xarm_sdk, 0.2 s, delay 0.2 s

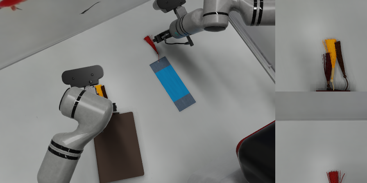R 497 -101 69, 43 10 -90, 8 -99 -8, 19. L 353 196 80, 17 -6 -98, -31 -95 0, 21. Camera 169 172 806, 24 -13 -96, -48 -88 0
right.set_servo_cartesian([497.3, -101.4, 69.2, -175.2, -25.8, 2.6])
right.set_gripper_position(252)
left.set_servo_cartesian([352.8, 196.2, 80.5, 179.9, -10.6, -17.7])
left.set_gripper_position(283)

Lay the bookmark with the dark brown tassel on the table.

right.set_servo_cartesian([487.2, -123.1, 83.9, -177.1, -25.1, 3.6])
right.set_gripper_position(267)
left.set_servo_cartesian([352.2, 190.3, 75.3, 179.8, -10.5, -17.8])
left.set_gripper_position(290)
